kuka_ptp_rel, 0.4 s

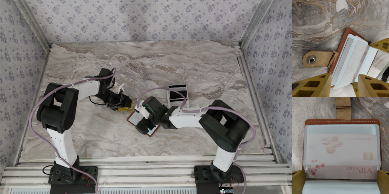R joints 50 101 47 -3 -1 -2, 252 1 21, 33 43 -84, 80 -61 0, 84. L joints -20 111 65 -36 44 -14, 302 82 46, -12 -69 -72, -9 -71 70, 29. Camera -166 -7 970, 50 0 -87, 0 -100 -1

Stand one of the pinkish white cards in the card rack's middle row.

R: PTP_REL {A1 0.11, A2 0.11, A3 0.22, A4 -0.39, A5 0.22, A6 -0.01}
R: GRIP(81.1)
L: PTP_REL {A1 0.00, A2 0.01, A3 -0.07, A4 0.04, A5 -0.18, A6 -0.04}
L: GRIP(27.7)
